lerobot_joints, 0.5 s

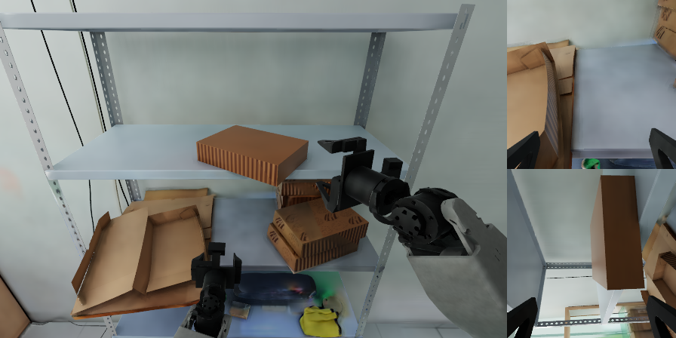R joints -31 -31 23 128 -128 19 -51, 603 -80 435, 90 43 -8, -8 -3 -100, 89. L joints 4 10 -15 -100 10 23 -18, 686 166 84, 98 4 -18, 3 -100 -8, 89. Torso joints -39. Base. Head 0 28. Camera 147 61 664, 88 0 -47, 0 -100 0
{"right_j1.pos": -30.8, "right_j2.pos": -31.3, "right_j3.pos": 22.7, "right_j4.pos": 127.9, "right_j5.pos": -127.6, "right_j6.pos": 19.4, "right_j7.pos": -51.4, "right_grip.pos": 99, "left_j1.pos": 4.4, "left_j2.pos": 9.9, "left_j3.pos": -15.1, "left_j4.pos": -99.7, "left_j5.pos": 9.5, "left_j6.pos": 22.6, "left_j7.pos": -18.5, "left_grip.pos": 99, "t1.pos": -38.9, "forward.pos": 0.0, "left.pos": 0.0, "turn_left.pos": 0.0, "pan.pos": 0.0, "tilt.pos": 27.9}

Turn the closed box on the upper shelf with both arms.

{"right_j1.pos": -31.0, "right_j2.pos": -31.3, "right_j3.pos": 22.7, "right_j4.pos": 127.9, "right_j5.pos": -127.6, "right_j6.pos": 19.5, "right_j7.pos": -51.4, "right_grip.pos": 99, "left_j1.pos": 2.8, "left_j2.pos": 17.4, "left_j3.pos": -18.1, "left_j4.pos": -107.4, "left_j5.pos": 3.4, "left_j6.pos": 24.2, "left_j7.pos": -16.5, "left_grip.pos": 99, "t1.pos": -38.9, "forward.pos": -0.1, "left.pos": 0.1, "turn_left.pos": 0.0, "pan.pos": 0.0, "tilt.pos": 27.8}
